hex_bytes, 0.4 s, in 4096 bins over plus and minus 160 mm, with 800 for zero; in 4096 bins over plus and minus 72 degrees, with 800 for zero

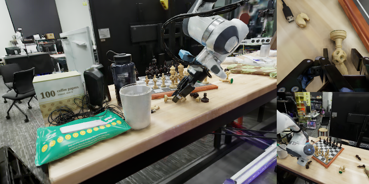R 133 256 632, -64 77 10, 15 -1 99, 44. Camera 275, -3 33 94, 100 8 0

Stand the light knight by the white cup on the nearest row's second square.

7FF7FD8068008008007F8
